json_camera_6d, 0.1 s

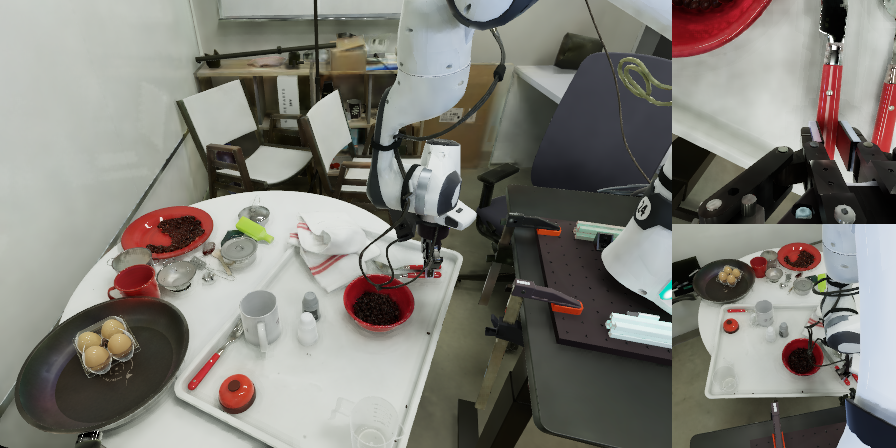R 235 118 992, 4 85 52, -3 -52 85, 15. Camera 731, 0 -80 -59
{"arm": {"position": [0.235, 0.118, 0.992], "rotation": [-0.999, 0.051, -0.004, -0.030, -0.521, 0.853], "gripper": 0.015}}

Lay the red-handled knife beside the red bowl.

{"arm": {"position": [0.237, 0.128, 0.999], "rotation": [-0.999, 0.051, -0.013, -0.038, -0.532, 0.846], "gripper": 0.000}}
